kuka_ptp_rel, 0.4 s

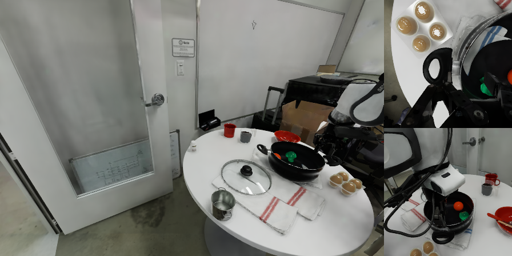R joints -30 38 4 -134 -14 175 37, 453 -186 136, 3 1 -100, 75 66 3, 55. Camera 334 707 582, 72 -53 -45, -59 -81 1

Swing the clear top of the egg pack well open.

PTP_REL {A1 -2.42, A2 -1.71, A3 -1.12, A4 -5.16, A5 6.16, A6 4.03, A7 6.79}
GRIP(54.9)
